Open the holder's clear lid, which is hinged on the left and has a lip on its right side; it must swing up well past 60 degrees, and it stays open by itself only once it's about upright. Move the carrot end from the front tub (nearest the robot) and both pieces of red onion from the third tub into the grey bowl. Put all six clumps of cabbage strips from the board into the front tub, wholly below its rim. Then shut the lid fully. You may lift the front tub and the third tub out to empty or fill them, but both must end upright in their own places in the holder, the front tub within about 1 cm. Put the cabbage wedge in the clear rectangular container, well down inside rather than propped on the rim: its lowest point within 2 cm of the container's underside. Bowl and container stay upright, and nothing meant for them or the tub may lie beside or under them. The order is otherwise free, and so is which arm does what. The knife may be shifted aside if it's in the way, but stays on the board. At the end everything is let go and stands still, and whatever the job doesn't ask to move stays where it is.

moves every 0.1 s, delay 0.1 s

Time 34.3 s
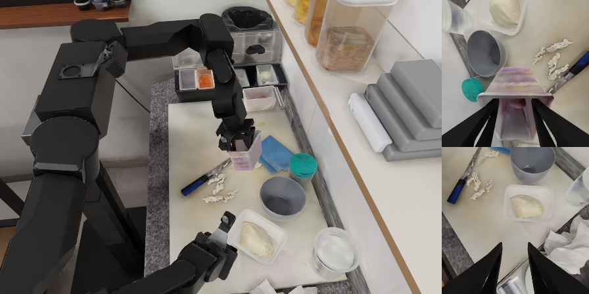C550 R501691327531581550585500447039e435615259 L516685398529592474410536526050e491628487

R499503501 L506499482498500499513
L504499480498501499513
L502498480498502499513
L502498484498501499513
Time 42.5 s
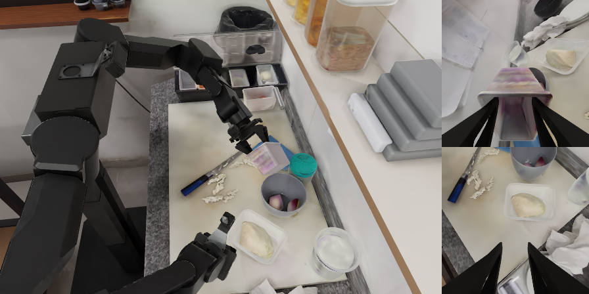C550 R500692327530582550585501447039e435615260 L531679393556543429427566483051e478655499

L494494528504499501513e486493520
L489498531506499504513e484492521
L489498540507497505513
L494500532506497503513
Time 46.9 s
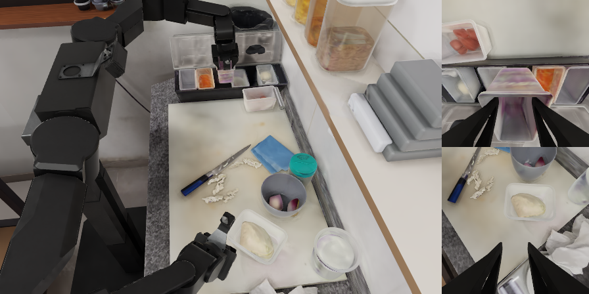C550 R500692327530582550585501447039e435615260 L504690514503599513400504493051e439621534

L492509515503497503513
L494508514502498502513
L493508513502498502513
L494507511502498502513e499495500
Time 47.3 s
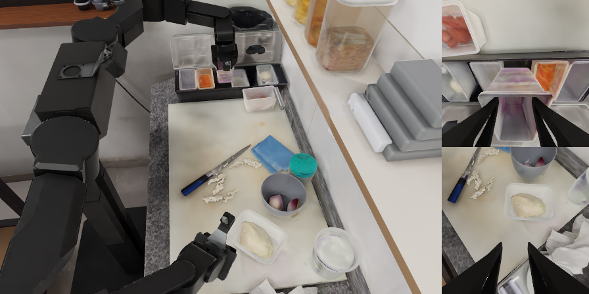C550 R500692327530582550585501447039e435615260 L502693517500599515400502492051e439622534

L494506511502498502513e499494500
L495503511502498501513
L497501507501498500513
L497500507501498500513
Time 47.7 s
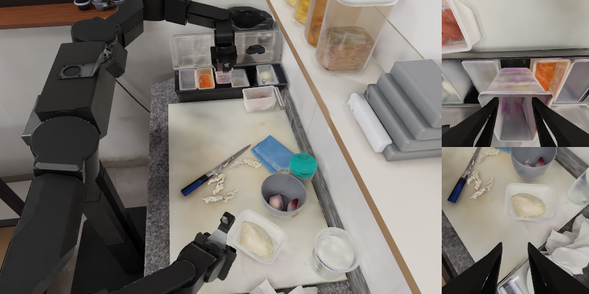C550 R500692327530582550585501447039e435615260 L501695519499599516400500492051e440621534

L497500506501499501513
L497500506501499501513
L497500506501499500513
L497499504500499500513
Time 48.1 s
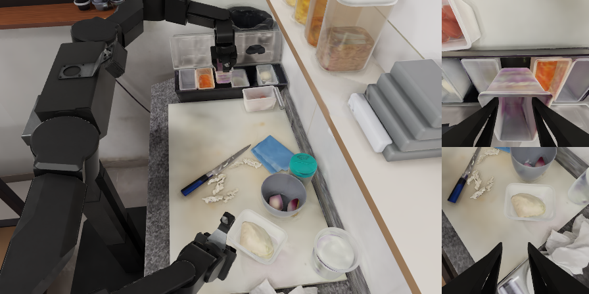C550 R500692327530582550585501447039e435615260 L501695520498599517400500491051e440621534

L497499504500499500513
L498499503500499500513
L499500502500500500513
L499500501500500500513
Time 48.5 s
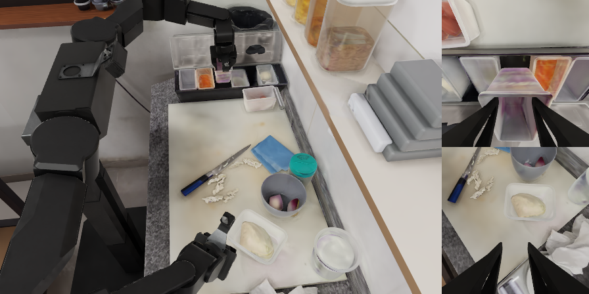C550 R500692327530582550585501447039e435615260 L501695520498599517400500491051e439621534

L500500501500500500513
L500500501500500500513
L500500501500500500513
L500500500500500500513
L500510499500500500513
L499520497500500500513
L497530494499500501513
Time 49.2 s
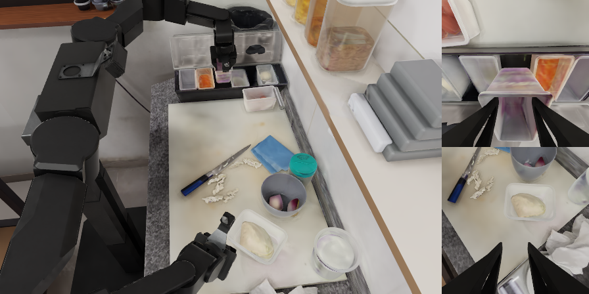C550 R500692327530582550585501447039e435615260 L501697521499598518400501490051e439622534

L499530493500501501513
L501519492499501501513
L504517492499501500513
L506518494499501499513
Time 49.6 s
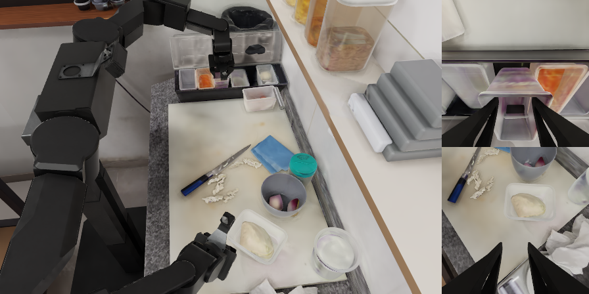C550 R500692327530582550585501447039e435615260 L499706522498598518401500489051e439626534

L503519494499502501513
L502516494499501501513
L504512495500501500513
L503511495500501501513
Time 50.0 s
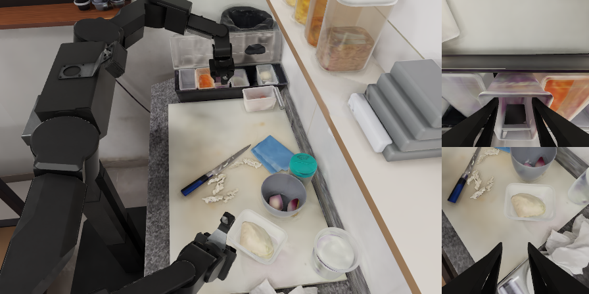C550 R500692327530582550585501447039e435615260 L499712522498598517401500489051e440629534

L503511495500501501513
L503510495500501500513
L502510495500500500513
L502510495499501501513
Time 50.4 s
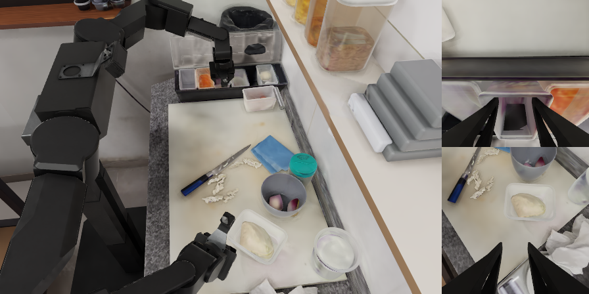C550 R500692327530582550585501447039e435615260 L500714522499598518401500489051e441630534

L502508495499501501513
L503506495500500501513
L502504495500501500468
L502504496500501500468
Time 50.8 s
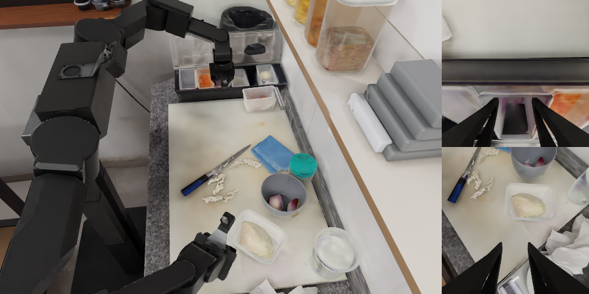C550 R500692327530582550585501447039e435615260 L500716522498598518401500489047e441631533

L502503495499501501478
L502503494
L503503493
L500500500500500500500
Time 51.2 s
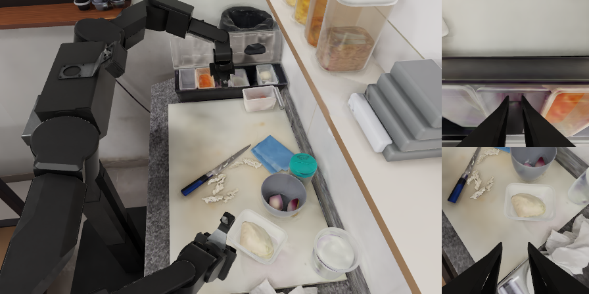C550 R500692327530582550585501447039e435615260 L500716522498598518401500489019e442631533

L500500500
hold
hold
hold
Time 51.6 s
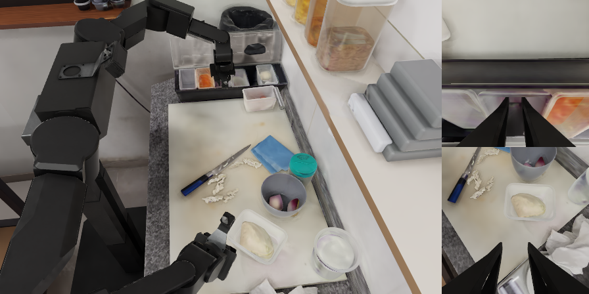C550 R500692327530582550585501447039e435615260 L500717522498598518401500489019e442631533

L499479500
L499459501
L491456504
L473467504
L457488501
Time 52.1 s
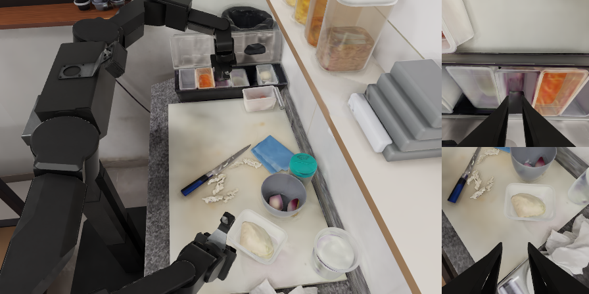C550 R500692327530582550585501447039e435615260 L499704521499598517401501488019e438626534

L457498497500502501500
L462501494499503500500
L459504494
L460502495
